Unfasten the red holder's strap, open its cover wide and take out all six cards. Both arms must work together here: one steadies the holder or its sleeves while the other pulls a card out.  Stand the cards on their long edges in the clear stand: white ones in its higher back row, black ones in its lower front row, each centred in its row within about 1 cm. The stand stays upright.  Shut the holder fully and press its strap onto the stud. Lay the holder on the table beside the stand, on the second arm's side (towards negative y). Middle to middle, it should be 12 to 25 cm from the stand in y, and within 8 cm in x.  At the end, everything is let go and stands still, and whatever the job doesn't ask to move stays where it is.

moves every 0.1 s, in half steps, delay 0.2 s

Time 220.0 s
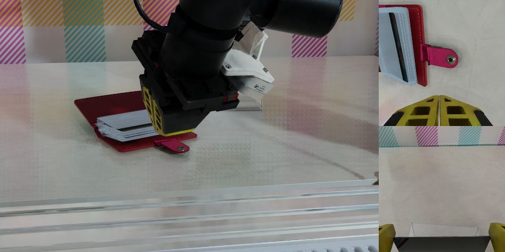C517 R512518445491540591599497511084 L493537376473586544547551428000

R501504510494510499500
R503506521490520499500
R501512522490520499500
R501528518490514499500
R506556501489508494500
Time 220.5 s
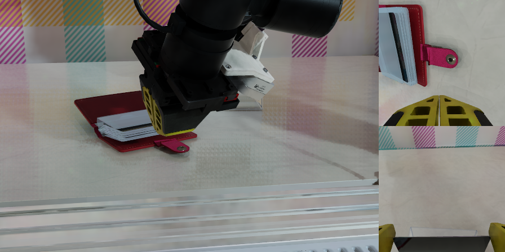C517 R512514447495539592600499506084 L493537376473586544547551428000

R505564493489506492500
R504568488491504493500
R504572486491504495500
R502574486492502497500
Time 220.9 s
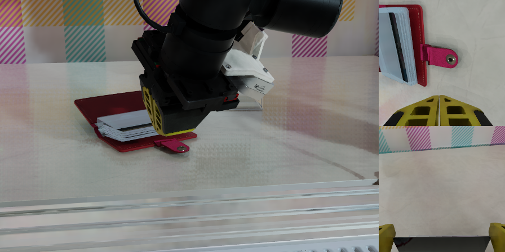C517 R513518448498541591600498503084 L493537376473586544547551428000

R498568488494502499500
R495556489
R493550489
R493544489
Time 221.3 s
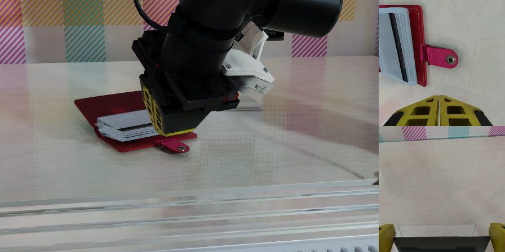C517 R514525447500543590600496502084 L493537376473586544547551428000

R493548489
R492546487
R492548487
R492548485
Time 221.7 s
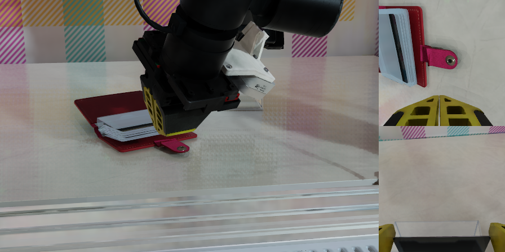C517 R514527447500542591600497501084 L493537376474586544548551428000

R494546485494500497500
R494542487494500497500
R494536487494500497500
R493534489
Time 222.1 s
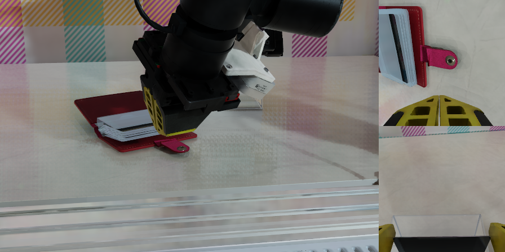C517 R514529447500542591600497502084 L493537376474586544548551428000

R494536487494500497500
R494536487494500497500
R495530489494500497500
R501516494
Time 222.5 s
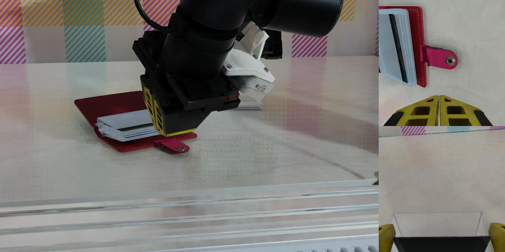C517 R513531446500543590600496502084 L493537376474586544548551428000

R502508498
R502508498
R502506498
R502506498
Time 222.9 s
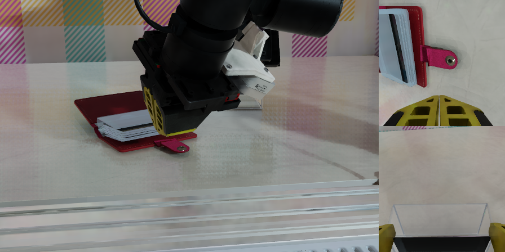C517 R513533445500543590600497501084 L493537376473586544547551428000

R502506498
R502506498
R502506498
R502506498
R502506498
R502506498
R502506498
R502506498
R502506498
R502506498
R502506498
R500506498
R502506498
R502506498
R500502498498498500514
R500498498498498500510
R500500498498498500507
hold
R501480492
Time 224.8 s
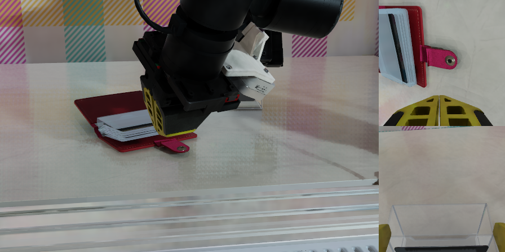C517 R513533445501543590600497501092 L493537376473586544547551428000

R500462488
R501434480484494498500
R498408471472490498500
R491388475465486503500
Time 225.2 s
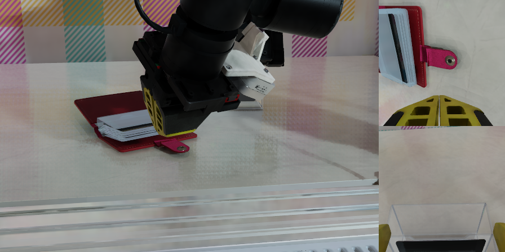C517 R515533444502547588600493501092 L493537376473586544547551428000

R485378476462486511500
R491416479470490510500
R500452484481494507500
R506472489491496507500
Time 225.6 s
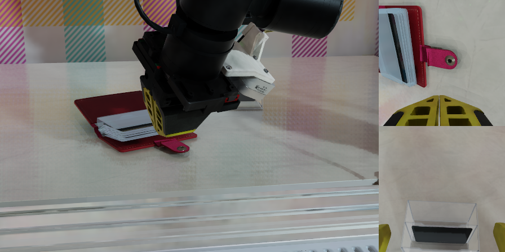C517 R512520440498561579599492508092 L493537376473586544547551428000

R498464500499498510500
R493454507504498515500
R490448513508500517500
R488446514510500518500
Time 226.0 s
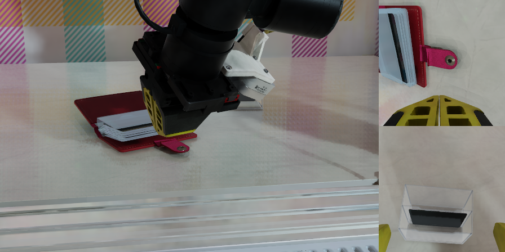C517 R515524437500568574599488510092 L493537376473586544547551428000

R486452512510500516500
R486468510507500511500
R491488507503500506500
R495496505
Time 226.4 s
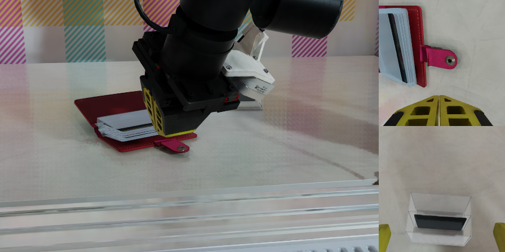C517 R514517438496565576599494510092 L493537376473586544547551428000

R495500503
R495498503
R495500503
R498500502
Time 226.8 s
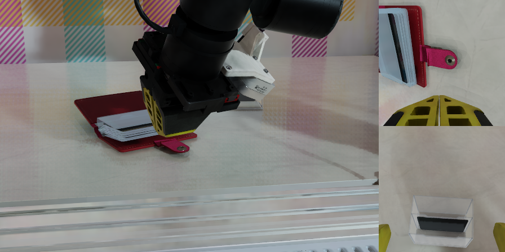C517 R513517438495565576599495510092 L493537376473586544547551428000

hold
hold
hold
hold
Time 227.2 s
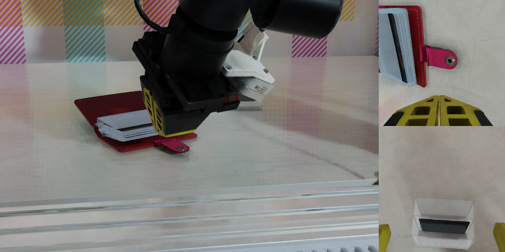C517 R513516439495564576599496510092 L493537376473586544547551428000

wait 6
R483506506489492494468
R466508513477486491468
R451514519465480487483
R454532514458474480500
R462546501453470473500 L491496523493500495530
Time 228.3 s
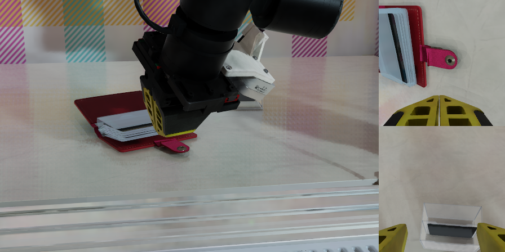C517 R506513443491567574599500513061 L493537376473586544547551428000

R465552493450466471500 L481490546485502490530
R465550491448466470500 L477486565478502485520
R465548491448466470500 L484474574477502477500
R474548484452468471500 L502472571476506470500
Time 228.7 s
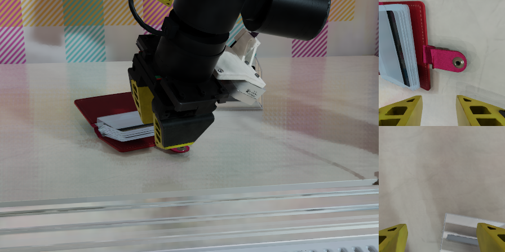C517 R497514448487579560597498524061 L488539382471588538548548426030

R485550478455470474500 L514478560474510468500
R498550471459474474500 L523482552476510468500
R502546474463478477500 L534478545482510467500
R501544476465480477500 L539480536492508473500
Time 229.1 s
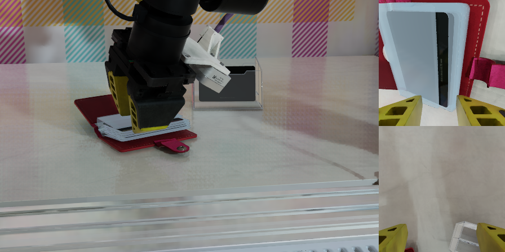C517 R489516450486588545593497535061 L483539392476594524552533421030

R501542478467480479500 L539484526497508477500
R503542478469482479500 L536488519501506480500
R505542477471484480500 L532490517502504482500
R508542475471484480500 L528492516502502484500
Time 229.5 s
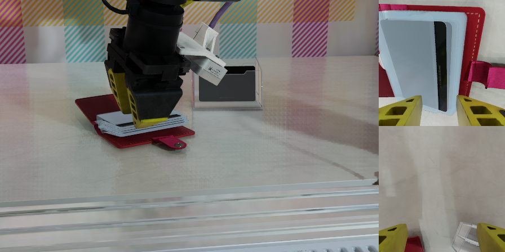C517 R485517451486592536591497541061 L484539395482596520551527418030

R510540473472486482500 L524492514502500486500
R516540472476488483500 L520498513502500488500
R522540473478490483500 L520502513502500488500
R522538475482492485500 L519502511502500488500
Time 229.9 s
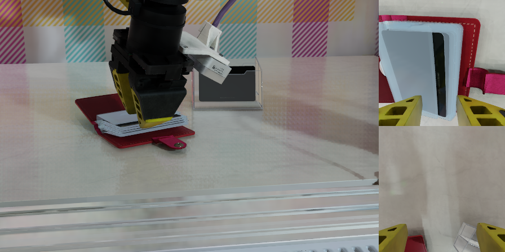C517 R483518451487594531589498545061 L485539395484596521551526418030

R517536478484492486500 L517502508499500490500
R517536478486492488500 L513502508499500490500
R515536480486492488500 L511502506499500492500
R515532482488494488500 L511500506499500492500
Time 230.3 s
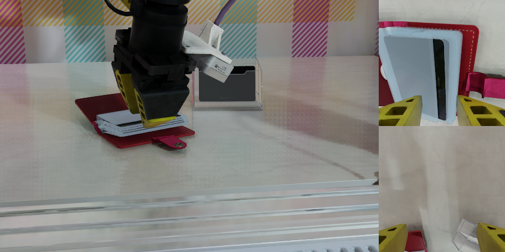C517 R484518450489595528589497546061 L486539396485597522551526418030

R512526486491496491500 L511500506499498492500
R507516491495498495500 L509500505499498494500
R505502497 L510500503
L508498503
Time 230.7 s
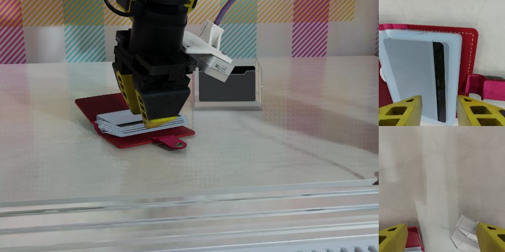C517 R486522448492597524588496548061 L486540396487597521552525418030

L506498503
L504498503
L504496503
R498494500 L504496503
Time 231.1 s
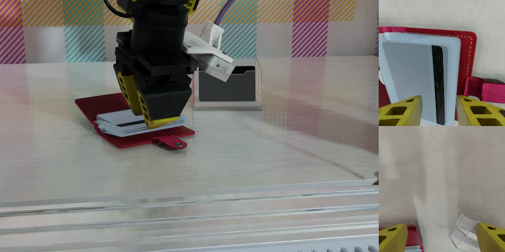C517 R486523448492597523587495548061 L487540396488597521552524418030

R498492500 L504496503
R498492500 L504496503
R500492500 L504496503
R500492500
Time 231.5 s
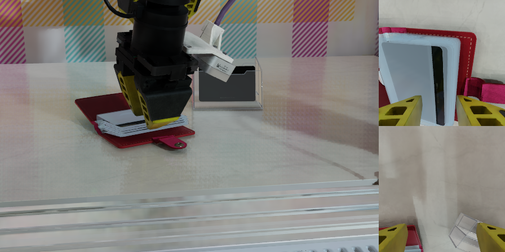C517 R486524448493597522587495548061 L487540396488597521552524418030

R500492500
R498490502
R498490502
R498490502
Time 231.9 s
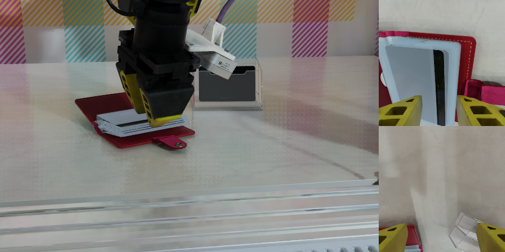C517 R487524447493597522587495549061 L487540397489597521553524418030

R498490502
R498490502
R498490502
R498490502
R498490502 L500498498500504500500
R498490502 L504496499
R498490502 L504488499
R498490502 L504478499
R498492502 L498474500
R498492500 L494474501
R500494500 L489480505
L489484509
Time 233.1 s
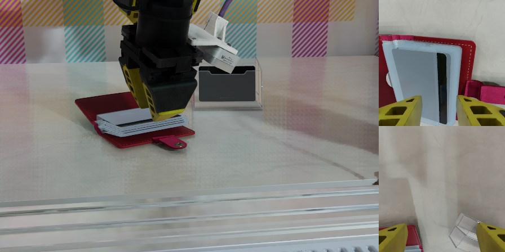C517 R486523448493597523587495548061 L488538398489597522552524418030

L486486512
L486490512
R500504500 L488494510
R500504498 L493494507
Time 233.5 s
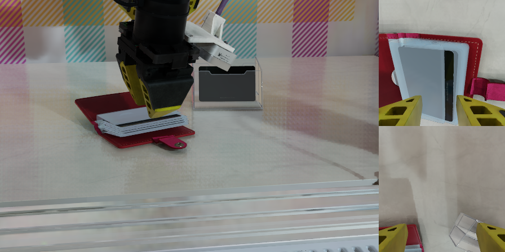C517 R486522448492597523587496548061 L487537399488597521552524418030

L497494504
R500504500 L500492502
R500504498 L500494502
R500504498 L500494502
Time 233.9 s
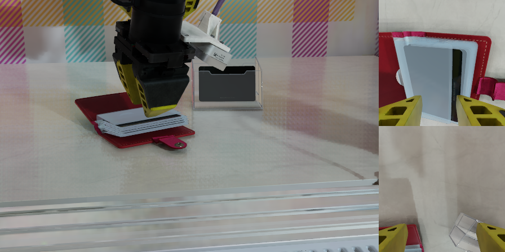C517 R486522448492597523587496548061 L486537400488597521552524418030

L500492502
R500504498 L500494502
R500504498 L500494502
R500504498 L500494502
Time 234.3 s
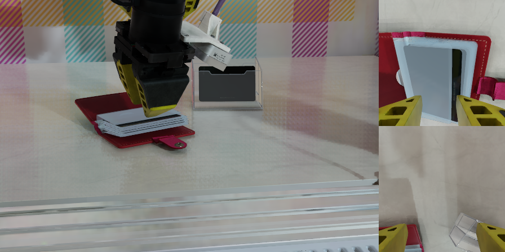C517 R486522448492597523587496548061 L486537400488597521551524418030

L500494502
L500494500
L500494500
R502504500 L500494500
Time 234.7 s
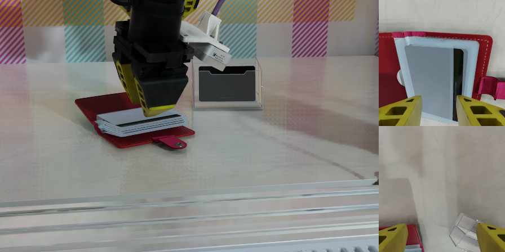C517 R486522448492597523587496548061 L486537400488597521551524417030

L500496500
hold
R500504498
hold
hold
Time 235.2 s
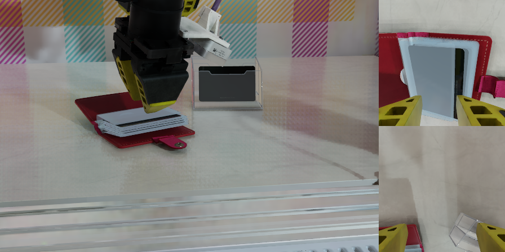C517 R486522448492597523587496548061 L486536400489597522551524418030

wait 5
L500506500
L500514500
L500518500
L500520500
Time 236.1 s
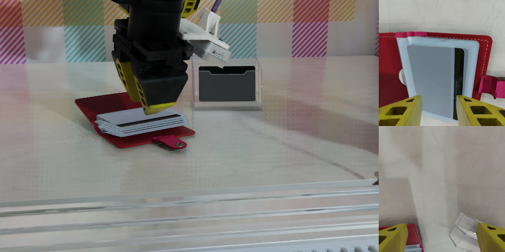C517 R486523448492597523587495548061 L486537400489597522551524418030

L502516502
L502514502
L497512506
L492512511
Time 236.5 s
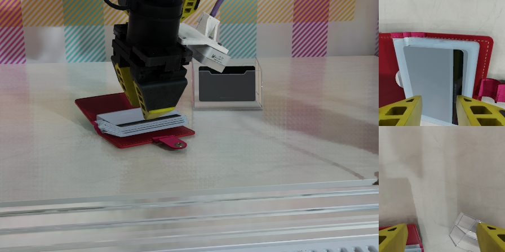C517 R486523448492597523587495548061 L486538400490597522551524418030

L490512513
L490510513
L492510511
L495508509
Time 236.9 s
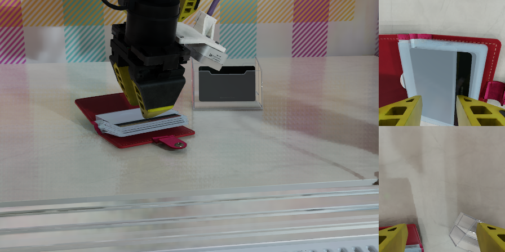C517 R486523448492597523587495548061 L485538402490597522552524418030

L497504508
L497498508
L497490510503504506500
L496482514509502509500
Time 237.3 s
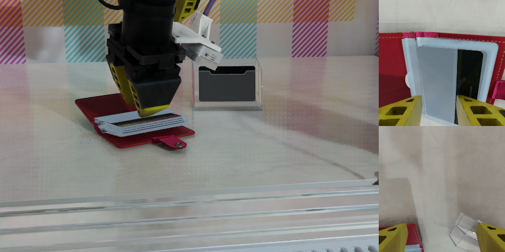C517 R486523448492597523587495548061 L484538403490597522552524418030

L496482512509502509500
L496482512509502509500
L494482513507500507500
L496482514507500507500
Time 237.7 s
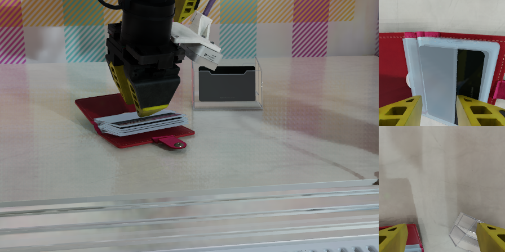C517 R486523448492597523587495548061 L483538403490597522551524418030

L496482514507500507500
L496482512507502507500
L497486510507500507500
L495492503503500505500
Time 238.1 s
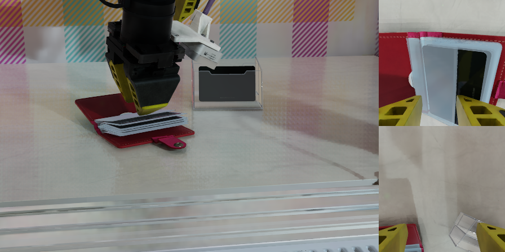C517 R486523448492597523587495548061 L483537404489596524551526418030

L498496500
hold
L503500496
L504500499
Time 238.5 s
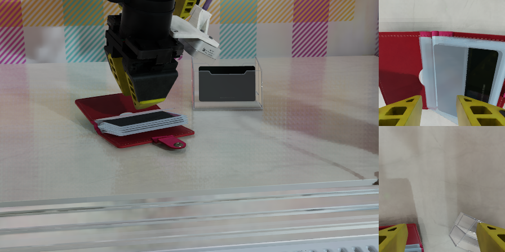C517 R486523448492597523587495548061 L482536405486596526551529419030

L504500499
L504500499
hold
hold
hold
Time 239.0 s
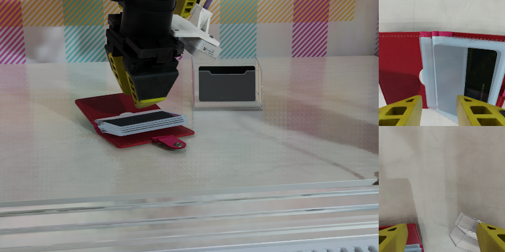C517 R486523448492597523587495548061 L483536405486596526550529419030

hold
L505502493496500497500
L510502485493502495500
L510502483491500495500
L513504482489500494500
L510504485491500495500
L506508487493500495500
L504514488494498497500
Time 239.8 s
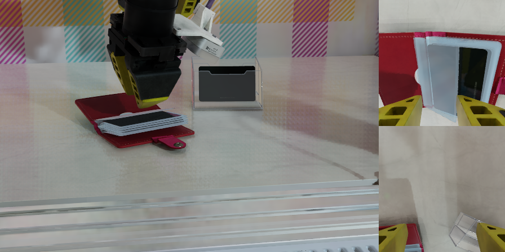C517 R486523448492597523587495548061 L484535403487596524550527418030

L503520490494498497500
L501524492494498497500
L501530492494498497500
L496530497
L494530503
L491528507
L489528509
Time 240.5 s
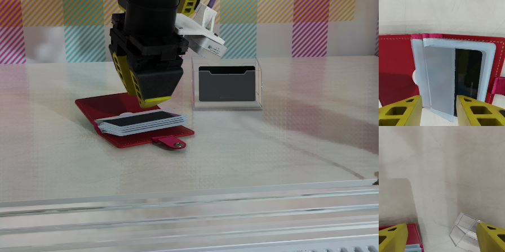C517 R486523448492597523587495548061 L484535403488596524550526418030

L488522510500500502500
L488516510505500505500
L490508511513500510500
L486500516522500515500
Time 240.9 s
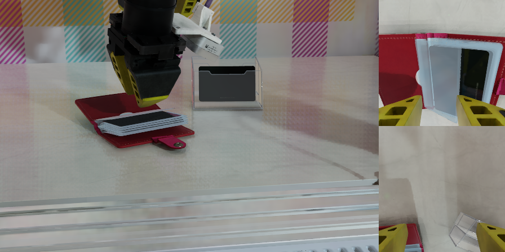C517 R486523448492597523587495548061 L483535404488596524550526418030

L483494520528500518500
L481490524530498518500
L476490529530496516500
L473488535528494514500
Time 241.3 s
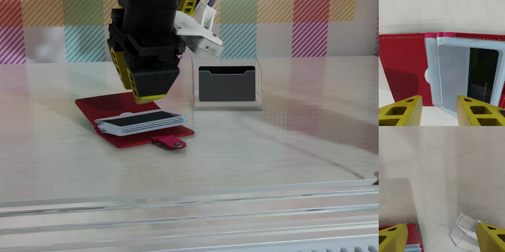C517 R486523448492597523587495548061 L483534406482593532546537419030

L468490538521494509500
L468490544516494504500
L467500546504496499500
L467504548499496496500
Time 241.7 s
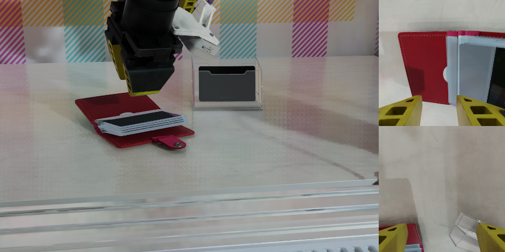C517 R486523448492597523587495548061 L480532409476589540544546423030

L474508543495498493500
L492508529497502492500
L503512523495504489500
L505518521493504489500
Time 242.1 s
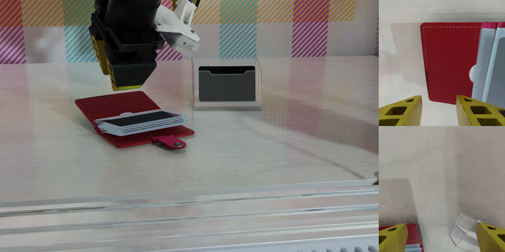C517 R486523448492597523587495548061 L474532414474589538546545424030

L503520523492502487500
L500522526492500487500
L503524523491500489500
L505526519491500489500
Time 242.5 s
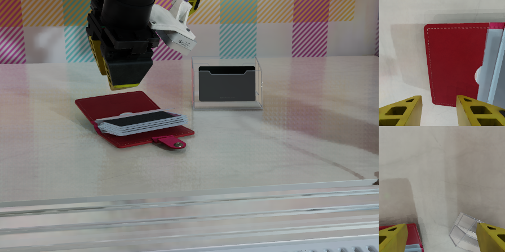C517 R486523448492597523587495548061 L474532415477591535546542422030

L506528517491502491500
L504530513493502493500
L505530511495500495500
L507530509495500495500
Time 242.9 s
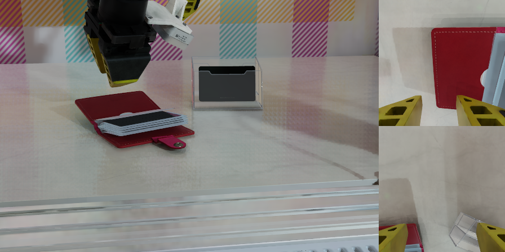C517 R486523448492597523587495548061 L473532417481593533548538421030

L505530511
L505530511
L503526508
L503516506
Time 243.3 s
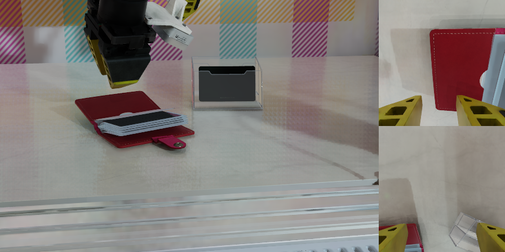C517 R486523448492597523587495548061 L473533418482593531548536420030

L504506503
hold
hold
hold
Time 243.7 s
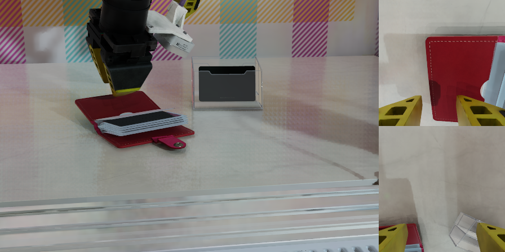C517 R486523448492597523587495548061 L474535419483594531549535420030

hold
L504496488
L511490479496500499500
L524492459490500497500
L534492442487500492500
L539498427485498492500
L535500426483496492500
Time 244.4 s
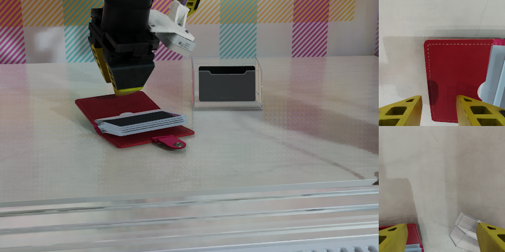C517 R486523448492597523587495548061 L476535417485594530548533419030

L524500433485494494500
L510498445488494496500
L505498450490494499500
L501500452494494501500
